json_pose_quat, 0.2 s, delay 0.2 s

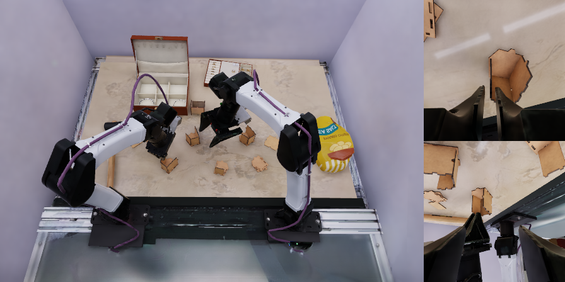R 252 4 149, -17 26 -95, -85 -53 1, 68. L 211 174 68, 20 -8 -98, -35 -94 0, 14. Camera -193 -7 960, 47 0 -88, 3 -100 2
{"right": {"position": [0.252, 0.004, 0.149], "rotation": [0.072, -0.863, 0.482, 0.136], "gripper": 0.068}, "left": {"position": [0.211, 0.174, 0.068], "rotation": [0.020, 0.978, -0.177, 0.108], "gripper": 0.014}}

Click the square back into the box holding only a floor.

{"right": {"rotation": [0.072, -0.862, 0.482, 0.136]}, "left": {"position": [0.214, 0.172, 0.099], "rotation": [0.023, 0.977, -0.176, 0.122]}}
